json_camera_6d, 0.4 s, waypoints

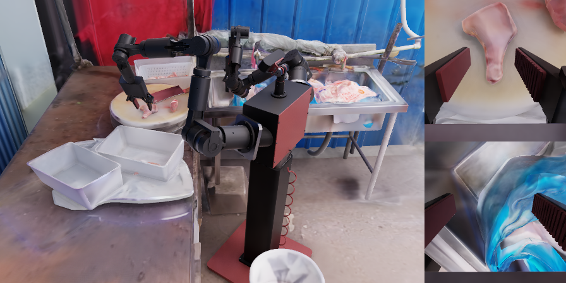R 118 -321 2298, 1 84 55, 56 -46 69, 86. L -314 -159 1718, 9 43 90, 98 13 -16, 54. Camera 1002, 0 -83 -56
{"right": {"position": [0.118, -0.321, 2.298], "rotation": [-0.827, -0.305, 0.473, 0.563, -0.457, 0.689], "gripper": 0.086}, "left": {"position": [-0.314, -0.159, 1.718], "rotation": [0.179, -0.896, 0.407, 0.980, 0.125, -0.155], "gripper": 0.054}}

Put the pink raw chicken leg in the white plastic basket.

{"right": {"position": [0.118, -0.321, 2.298], "rotation": [-0.827, -0.305, 0.473, 0.563, -0.457, 0.689], "gripper": 0.086}, "left": {"position": [-0.311, -0.131, 1.745], "rotation": [0.157, -0.893, 0.422, 0.985, 0.108, -0.137], "gripper": 0.056}}
